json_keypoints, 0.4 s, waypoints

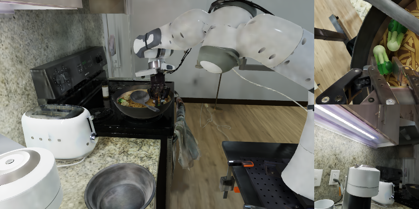R 496 -408 83, -7 40 -91, 79 -54 -30, 30. Camera 462 489 491, 4 -91 -41, -100 -5 0
{"arm": {"points": [503.7, -456.2, 192.5, 476.1, -394.7, 90.2, 515.1, -421.7, 75.4]}}

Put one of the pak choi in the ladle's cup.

{"arm": {"points": [504.0, -455.7, 192.8, 476.4, -394.2, 90.6, 515.3, -420.8, 76.0]}}
